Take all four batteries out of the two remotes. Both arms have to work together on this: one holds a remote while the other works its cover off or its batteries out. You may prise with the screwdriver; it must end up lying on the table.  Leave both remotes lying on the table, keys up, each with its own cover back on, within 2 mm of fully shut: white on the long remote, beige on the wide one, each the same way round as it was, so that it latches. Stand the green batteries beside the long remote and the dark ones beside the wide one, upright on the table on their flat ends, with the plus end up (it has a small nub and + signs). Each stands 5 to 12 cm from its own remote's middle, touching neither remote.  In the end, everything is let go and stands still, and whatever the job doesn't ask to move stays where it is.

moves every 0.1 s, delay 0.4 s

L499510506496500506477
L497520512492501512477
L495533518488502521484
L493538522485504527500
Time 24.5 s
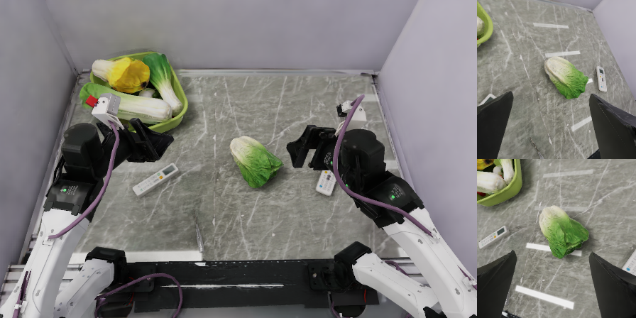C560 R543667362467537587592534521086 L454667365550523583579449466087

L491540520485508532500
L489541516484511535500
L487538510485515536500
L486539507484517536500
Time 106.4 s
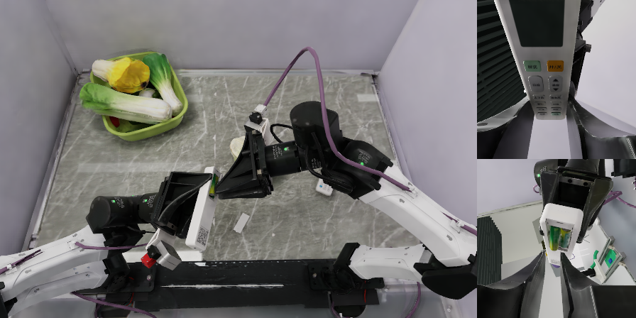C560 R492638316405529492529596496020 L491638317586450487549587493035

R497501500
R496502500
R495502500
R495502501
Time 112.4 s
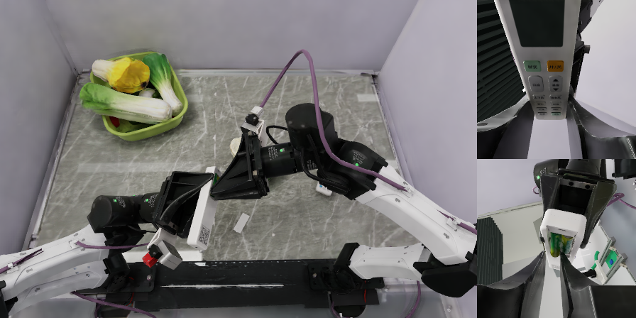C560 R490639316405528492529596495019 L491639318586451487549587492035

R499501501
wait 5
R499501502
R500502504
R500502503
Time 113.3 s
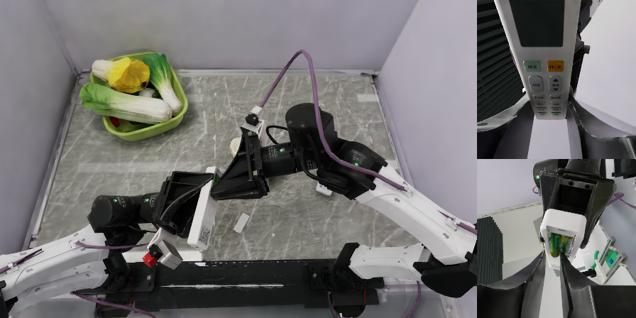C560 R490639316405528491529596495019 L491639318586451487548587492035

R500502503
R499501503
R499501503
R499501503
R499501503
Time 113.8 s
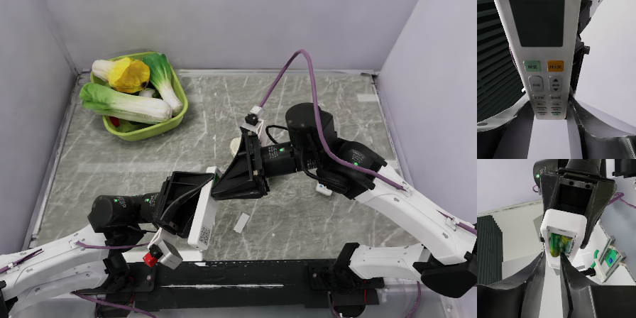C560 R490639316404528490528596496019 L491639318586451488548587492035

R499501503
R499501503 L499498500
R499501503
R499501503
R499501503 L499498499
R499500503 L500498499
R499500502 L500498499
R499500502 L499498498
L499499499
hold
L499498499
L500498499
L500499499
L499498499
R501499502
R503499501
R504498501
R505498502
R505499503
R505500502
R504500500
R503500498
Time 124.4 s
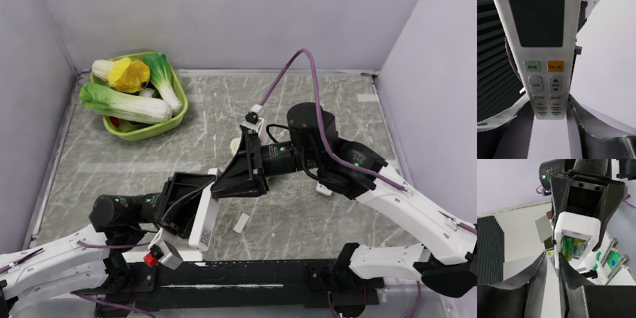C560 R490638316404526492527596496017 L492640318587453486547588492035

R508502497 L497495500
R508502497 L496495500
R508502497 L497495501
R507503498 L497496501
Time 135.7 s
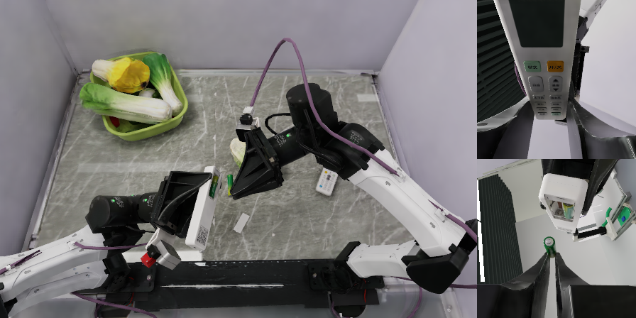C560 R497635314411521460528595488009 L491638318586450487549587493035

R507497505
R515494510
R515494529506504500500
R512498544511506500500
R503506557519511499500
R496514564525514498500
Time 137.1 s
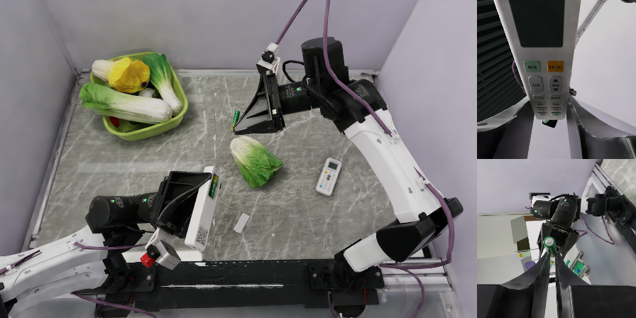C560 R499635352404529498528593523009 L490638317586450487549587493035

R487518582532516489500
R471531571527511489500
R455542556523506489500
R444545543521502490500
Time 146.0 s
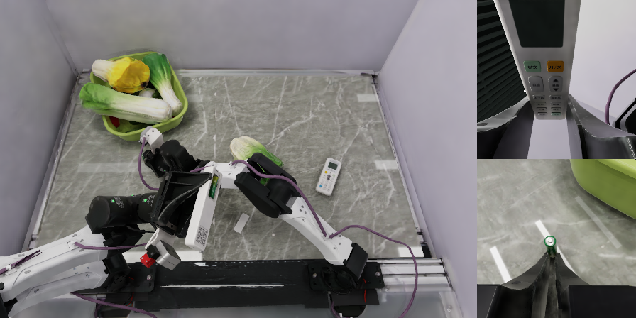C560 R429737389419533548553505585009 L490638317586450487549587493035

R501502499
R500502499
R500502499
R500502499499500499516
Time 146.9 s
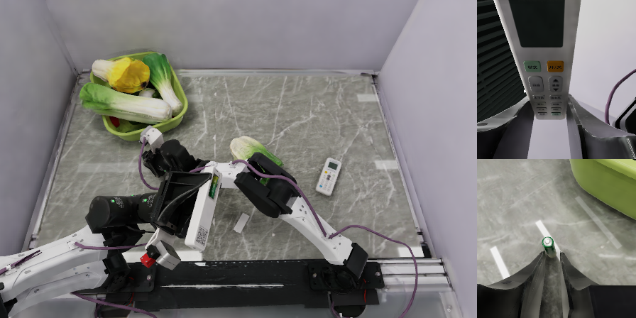C560 R429737389418533548552506585030 L490638317586450487549587493035

R501502499
R501502499
R501502499
R501502500
R501502499
R501502499
R501502499
R501502500
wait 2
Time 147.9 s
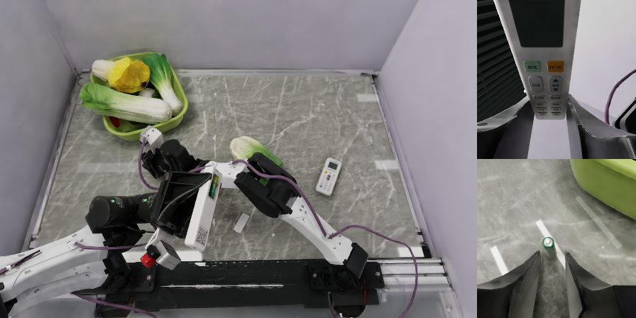C560 R428737389418533548552506585031 L490638317586450487549587493035

R508488495
R517476491
R520454489
R518432490
R508407496503500505500
R500381500506500510500
R495359501510499514500
R493345499512498517500
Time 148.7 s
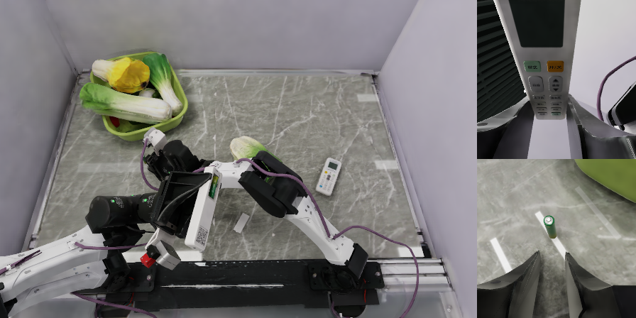C560 R434737385421541546553505585031 L490638317586450487549587493035

R495340495513496518518
R500344490513496518518
R508351484513495516513
R514358480513494515500
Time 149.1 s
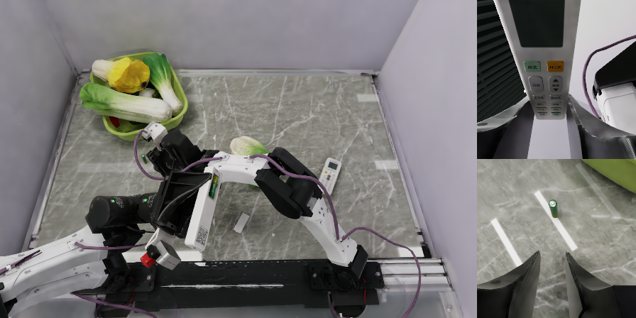C560 R440724381426552543553505585031 L490638317586450487549587493035

R519363474513493515500
R523365470513492515500
R527367465513492516500
R530368461513492516500
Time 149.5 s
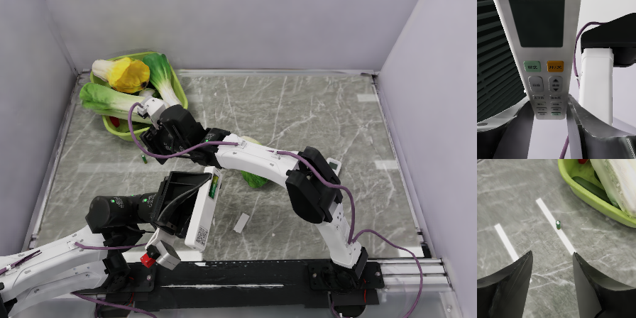C560 R445692378425549544552504585048 L490638317586450487549587493035

R535374457513491516500
R540379454512490516500
R547392450511489514500
R552402447510489511500
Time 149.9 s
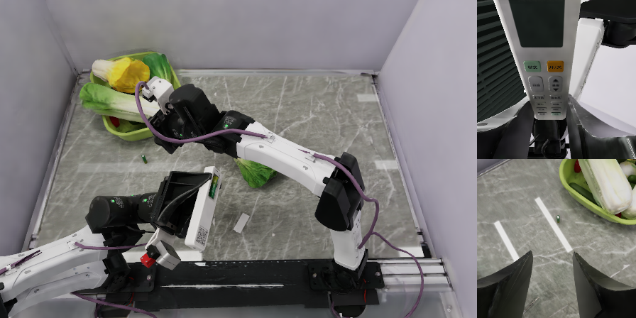C560 R454672373424549544551502586048 L490638317586450487549587493035

R556417442509488508500
R559428440508487506500
R562440439507486505500
R564448440506486504500
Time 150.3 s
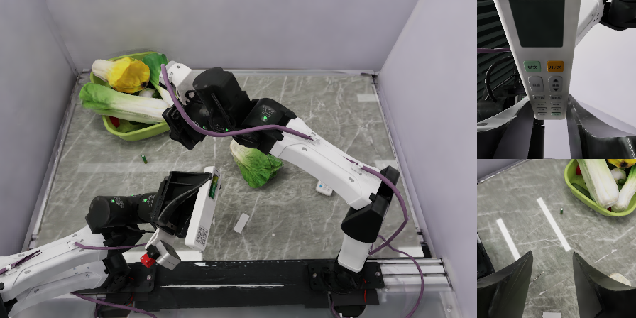C560 R468651362423548542547500588048 L490638317586450487549587493035

R554456438506487504500
R544463436506487505500
R515471440507489508500
R493477450507494511500
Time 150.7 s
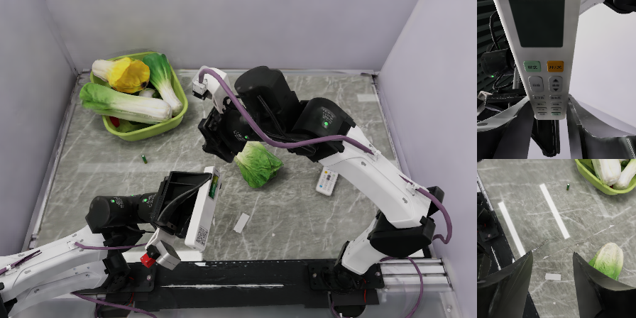C560 R488641346424554535541497591048 L490638317586450487549587493035

R475482470507498513500
R465485487505502514500
R468477502504504517500
R471468505504504520500
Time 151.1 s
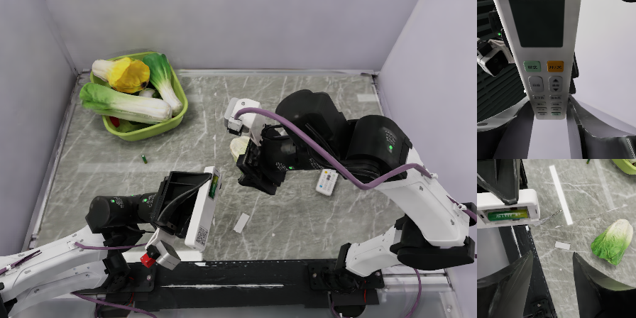C560 R502638323424561524526494596048 L490638317586450487549587493035

R475464504504502521500
R478462502504501521500
R479463501504500521500
R480463500503499520500
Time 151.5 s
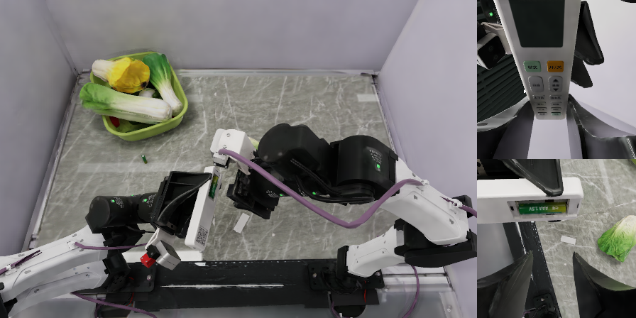C560 R500644319428565525526491596048 L490638317586450487549587493035

R481464500503499520500
R484466501503499518500
R486469500503499516500
R487475501502499513500
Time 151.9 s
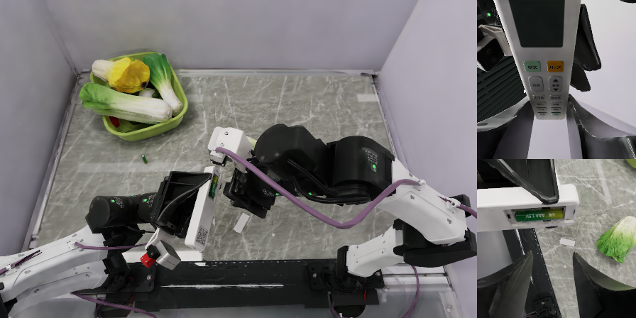C560 R498644320427563527528491596048 L490638317586450487549587493035

R488481501502500510500
R489487502501500507500
R492491501501500505500
R495494501
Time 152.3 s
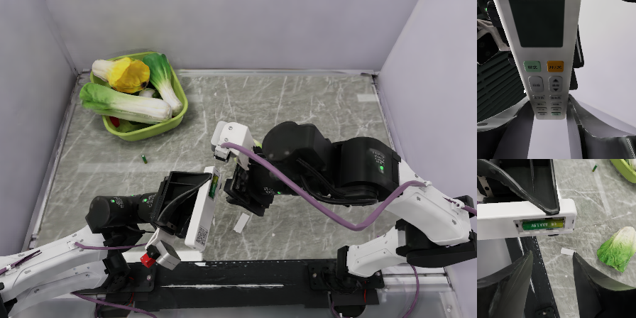C560 R497639320422556527528492596048 L490638317586450487549587493035

R497497501
hold
hold
hold
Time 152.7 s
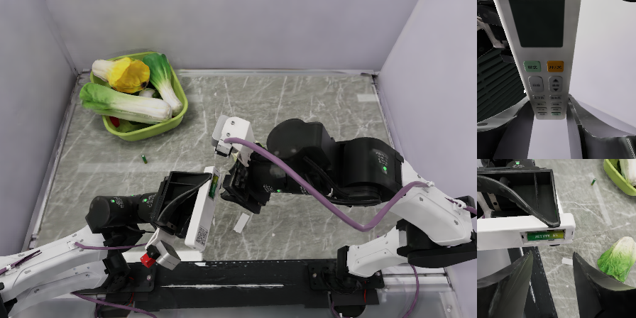C560 R494635320418551528528493596048 L490638317586450487549587493035

hold
R500503500
R500503500
R500503500
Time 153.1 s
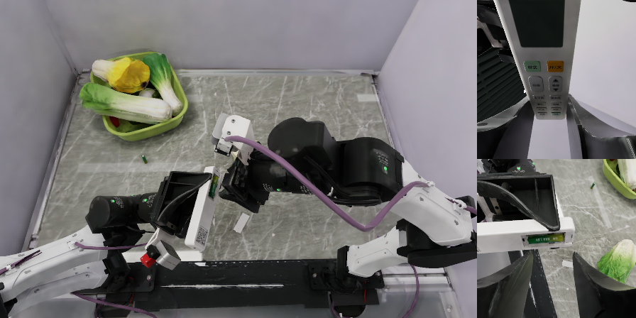C560 R494635320418549528528493596048 L490638317586450487549587493035

R498504501
R496505502
R495505502
R494505503
R493505503
R493505504499500500500
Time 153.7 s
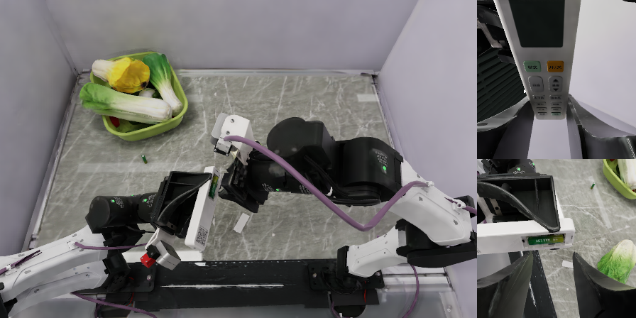C560 R493635320418550528528493596048 L490638317586450487549587493035

R494505504
R496505503
R497505502
R498504501
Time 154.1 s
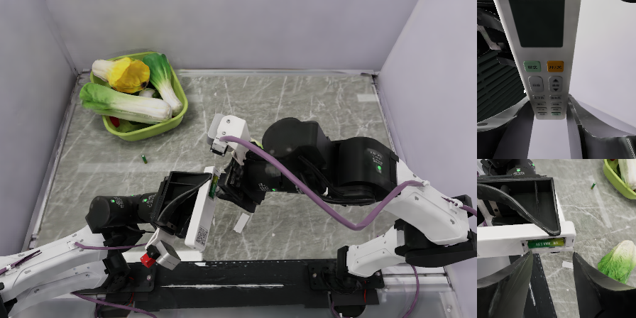C560 R492635320418550528528493596048 L490638317586450487549587493035

R498504502
R499504501
R499504501
R499504501
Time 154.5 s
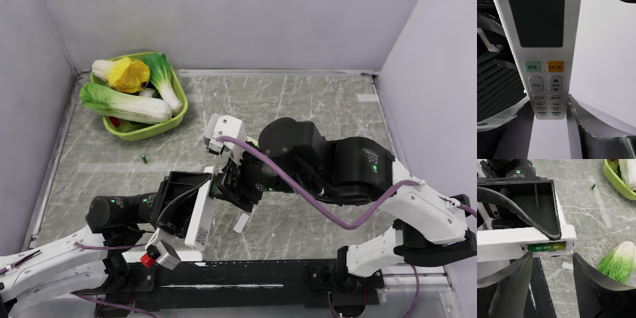C560 R491636320418550528528493596048 L490638317586450487549587493035

R500503501
hold
hold
hold
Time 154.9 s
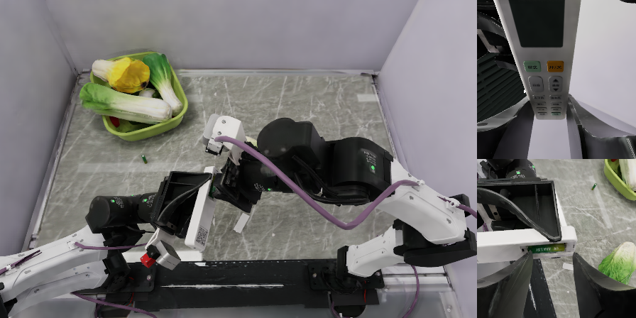C560 R491636321418550528528494596048 L490638317586450487549587493035

hold
R501499499
R501498499
R500498498
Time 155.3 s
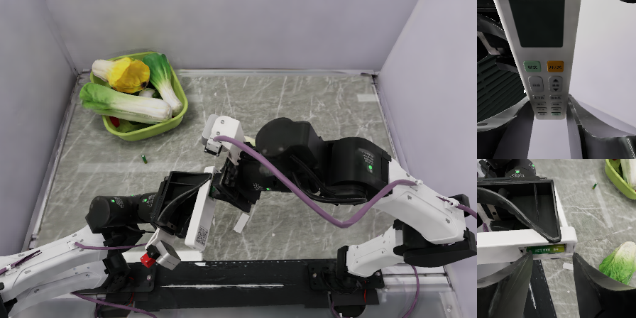C560 R490637321418550527528494596048 L490638317586450487549587493035

R500497497
R500498497
R500498498
R500498499
R500498499
R500498499
R500498499
R500498499
R501498499
R500498499
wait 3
R502502501
hold
hold
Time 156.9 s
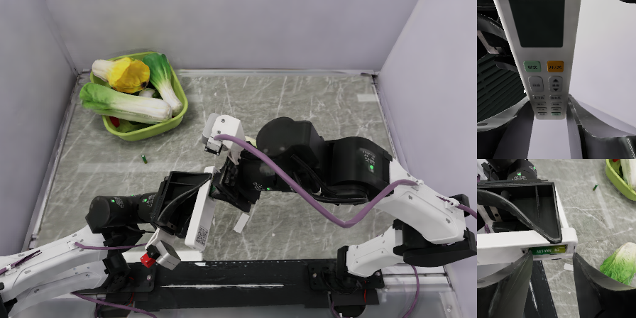C560 R490636320418550527528495596048 L490638317586450487549587493035

hold
hold
R499500500
hold
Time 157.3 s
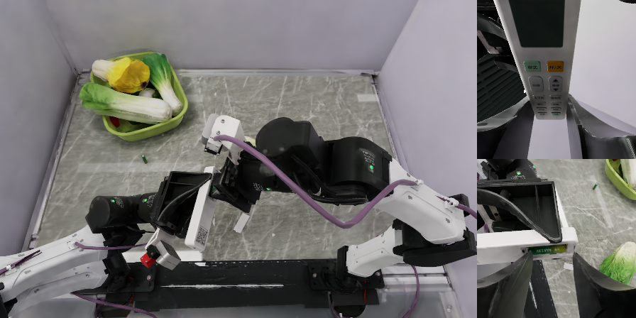C560 R490636320418550527528494596048 L490638317586450487549587493035

R498501501
R497501501
R496501501
R495502501
R493503501
R491503502
R488505502
R486506503
R486506503
R486506500
R485506497
R485506497
R484506495
R483506492
R483506492
R483506493498498501500
R483506494497498501500
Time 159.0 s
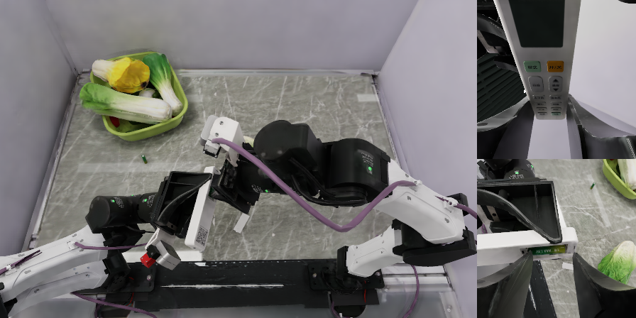C560 R490636320419550529530492595048 L490638317586450487549587493035

R484506494497497501500
R484506494497497501500
R483506494497497501500
R484506494497497501500
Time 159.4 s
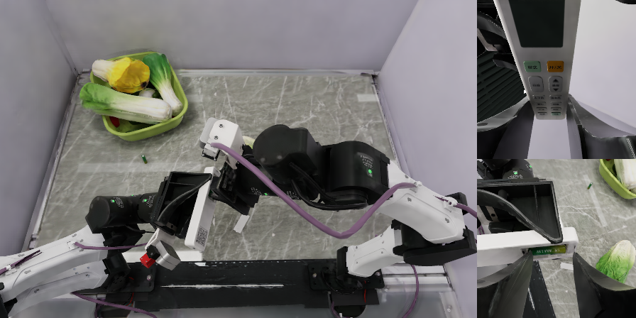C560 R490636320419550531531491595048 L490638317586450487549587493035

R484506494497497501500
R484506494497497501500
R484506494497497501500
R484506495497497501500
R484506494497497501500
R484506494497497501500
R484506494497497501500
R484506494496496501494
R484506494496495501494
R484506494495494501495
R485505495495493501500
R485505495494492501500
R485505494494491501500
R485505494494490501500
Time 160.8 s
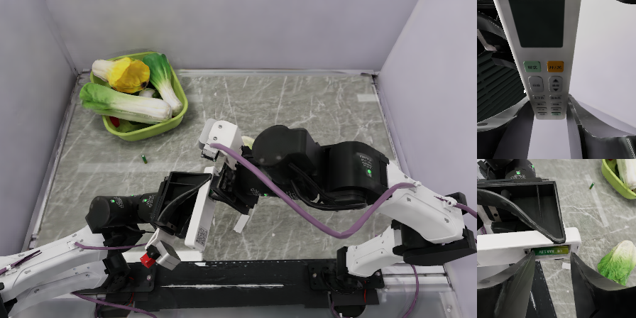C560 R490637319419550530530491595043 L490638317586450487549587493035

R486505494495489501500
R486505494496490501500
R486505494497492501500
R486504494497493501500
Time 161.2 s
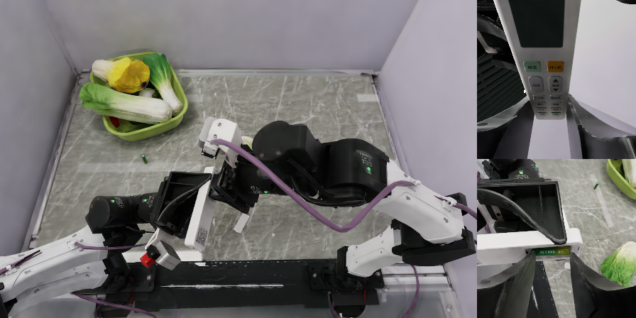C560 R490637319418551527528494596042 L490638317586450487549587493035

R486504495497494501500
R487504495498494501500
R487504495498495501500
R488503495498495501500
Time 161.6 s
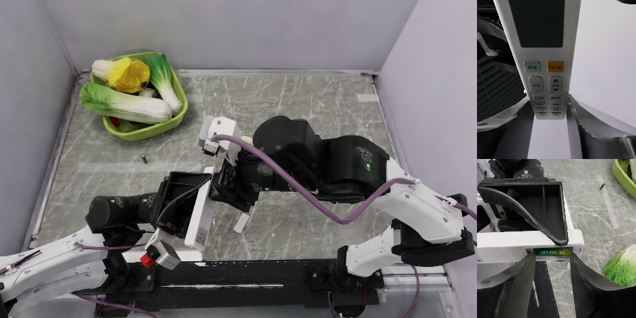C560 R489637319417551523524497597042 L490638317586450487549587493035

R487504496498495501500
R487504496498495501500
R488504495498495501500
R487504495498495501500
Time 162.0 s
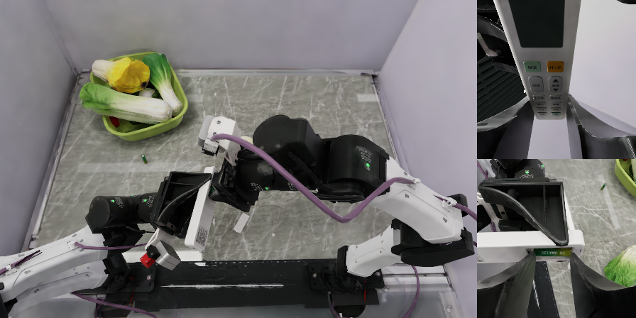C560 R489637319417551522524497597042 L490638317586450487549587493035

R487504496498495501500
R487504495498495501500
R487504495498495501500
R488504496498496501509
R488504497498496501509
R488504497498496501507
R487504496498495501500
R487504495498495501495 L500500502
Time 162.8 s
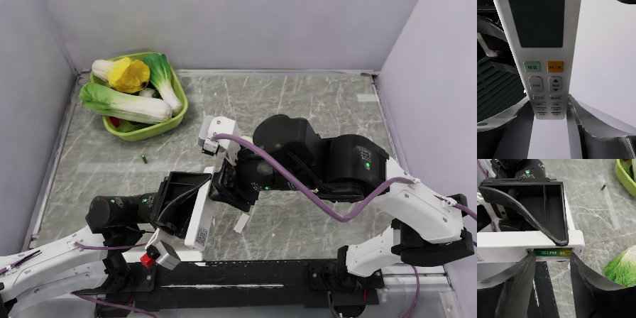C560 R489637319417551521523497597043 L490638317586450487549587493035

R487505494498495501495 L500500502
R487505495498495501500
R487505498498496501500
R487505498498496501500
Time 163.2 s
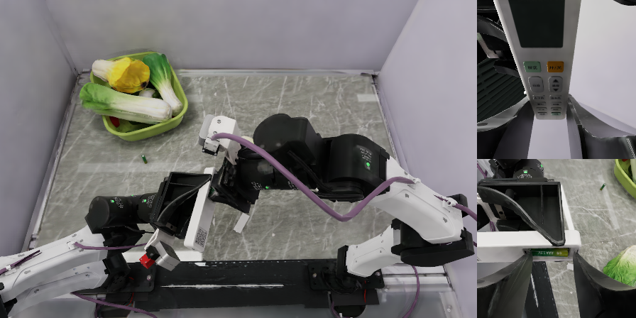C560 R489637319417551522523497597049 L490638317586450486549587493035

R487505498498496501500
R487505498498496501500
R487505498499497501500
R487505498499497501500
R487505498499497501500
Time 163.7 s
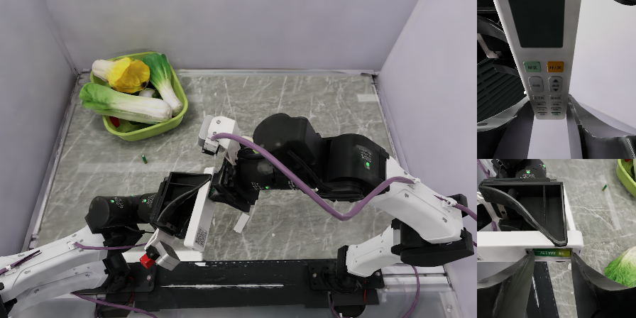C560 R489637319417551520522498597045 L490638317586450486549587493035

R487505498499497501500
R487505498499497501500
R487505498499497501500
R487505498499497501500
R487505498499497501500
R487505498499497501500
R487505498499497501500
R487505497499497501492
R487505496499497501492
R487505494499497501494
R487505493499497501500
R486505492499497501500
R486505491498497501500
R486505491498497501507
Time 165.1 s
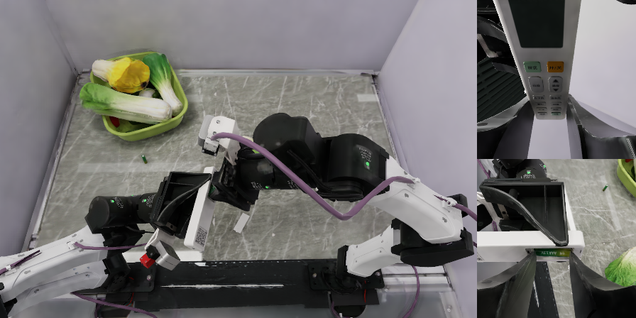C560 R489637319416551520522498598040 L490638317586450487549587493035

R486506491498497501500
R487505491498496501500
R486506491498496501500
R487506491498496501500
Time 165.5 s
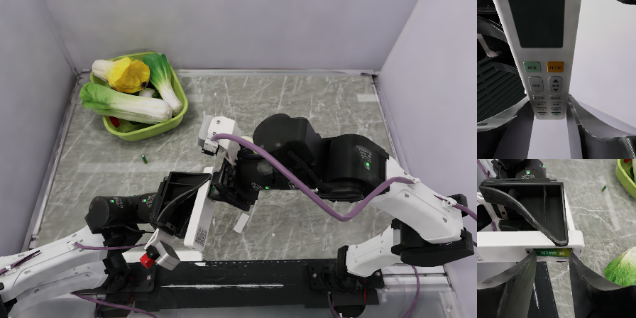C560 R489637319416551521523497597040 L490638317586450486550587493035

R487506491498496501500
R487506491498496501500
R486506491498496500500
R487506491498496500500
R487506491497496500500
R487505491497496501500
R487506491497496501500
R487505491497496501500
R488505491498498500500
R490504492499499500500
R491503492500501500500
R493503493501502500500 L501501501
R493503494 L501502501
R492504494 L502502502
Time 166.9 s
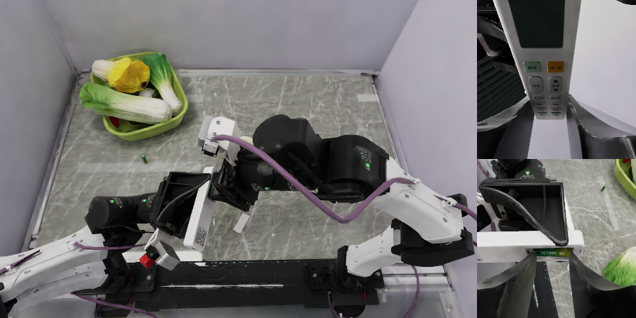C560 R489637319417551522524496597040 L490638317585450486550586493035

R492504494 L502502502
R492504494 L502502502
R492504494 L502502502
R492504494 L502502502
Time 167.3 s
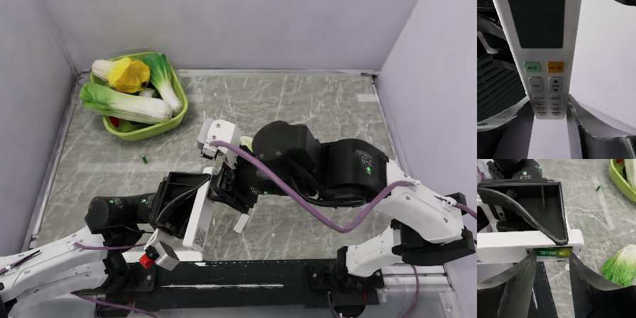C560 R489636319417550526526494596040 L490637317585450486550586494035

R492504494 L502502503
R492504494 L502502503
R492504494 L502502502
R492504494 L502502502
R492504494 L502502502
R492504494 L502502502
R492504494 L502502502
R493504494499500500500 L502502502
R495503495500502500500 L502502502
R496502496501503500500 L501502502
R497502497501504500500 L502502502
R497502497501505500500 L501502502
